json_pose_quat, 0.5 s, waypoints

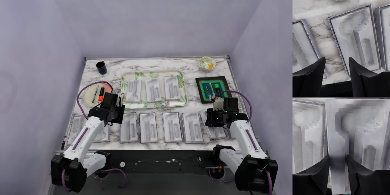R 195 -294 58, 46 20 -87, 11 -98 -17, 32. L 232 234 110, 46 -12 -88, -25 -97 0, 45. Camera -151 58 962, 51 1 -86, -4 -100 -3
{"right": {"position": [0.195, -0.294, 0.058], "rotation": [0.098, -0.966, -0.032, -0.239], "gripper": 0.032}, "left": {"position": [0.232, 0.234, 0.110], "rotation": [0.032, 0.961, -0.120, 0.246], "gripper": 0.045}}

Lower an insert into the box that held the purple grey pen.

{"right": {"position": [0.201, -0.331, 0.058], "rotation": [0.044, -0.972, -0.023, -0.231], "gripper": 0.021}}
